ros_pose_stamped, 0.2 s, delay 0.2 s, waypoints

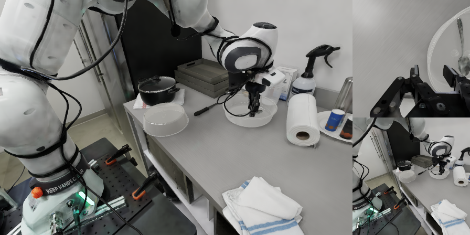R 674 -206 116, 14 8 -99, 83 54 16, 45. Camera 35 -474 540, 53 65 -55, 72 -69 -12
pose: {position: {x: 0.6735, y: -0.2061, z: 0.1156}, orientation: {x: 0.477, y: 0.875, z: 0.068, w: 0.041}}
gripper: {position: 0.0454}

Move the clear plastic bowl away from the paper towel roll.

pose: {position: {x: 0.6854, y: -0.2123, z: 0.1103}, orientation: {x: 0.460, y: 0.884, z: 0.078, w: 0.039}}
gripper: {position: 0.0450}
